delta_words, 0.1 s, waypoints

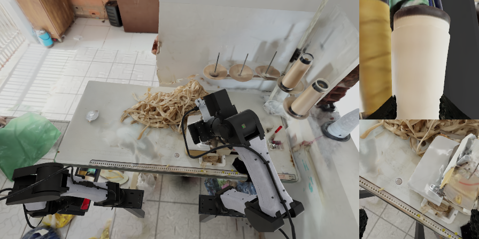R 102 610 342, -22 87 45, 90 0 44, 94. L -440 990 198, 17 85 49, 98 -7 -21, 33. Camera 926, 2 85 52, 100 -3 0

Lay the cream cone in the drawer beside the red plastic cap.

R right 0 tipnear 1 open 1 L right 4 tipnear 1 close 33
